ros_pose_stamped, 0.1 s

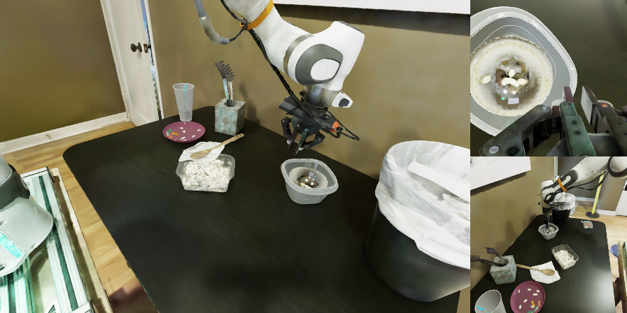R 679 -167 147, -4 17 -98, -25 95 18, 16. Camera 137 -496 519, 56 61 -56, 76 -65 5
pose: {position: {x: 0.6788, y: -0.1672, z: 0.1470}, orientation: {x: 0.125, y: -0.988, z: -0.088, w: 0.007}}
gripper: {position: 0.0161}

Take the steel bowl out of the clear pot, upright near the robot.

pose: {position: {x: 0.6925, y: -0.1748, z: 0.1210}, orientation: {x: 0.122, y: -0.987, z: -0.103, w: 0.002}}
gripper: {position: 0.0162}
